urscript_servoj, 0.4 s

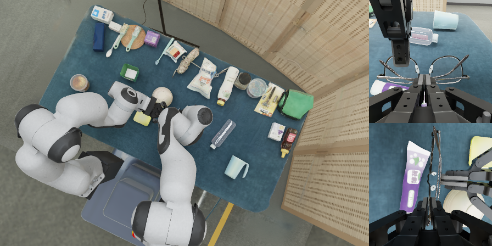R joints 7 10 11 -134 32 145 119, 485 -46 127, -3 34 -94, -12 93 34, 4. L joints 7 19 -17 -139 -89 126 108, 448 -3 107, 7 -88 -47, -100 -8 1, 1. Camera 341 -152 1405, 9 5 -99, 49 -87 0
servoj([0.1185, 0.1769, 0.1993, -2.3469, 0.5539, 2.5304, 2.0856]) # right
rq_move(243) # right
servoj([0.1221, 0.3241, -0.2962, -2.4284, -1.5451, 2.1931, 1.8926]) # left
rq_move(251) # left

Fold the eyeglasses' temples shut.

servoj([0.1207, 0.1774, 0.1972, -2.3479, 0.5541, 2.5326, 2.0849]) # right
rq_move(255) # right
servoj([0.1173, 0.3311, -0.3002, -2.4208, -1.5516, 2.2007, 1.8934]) # left
rq_move(255) # left
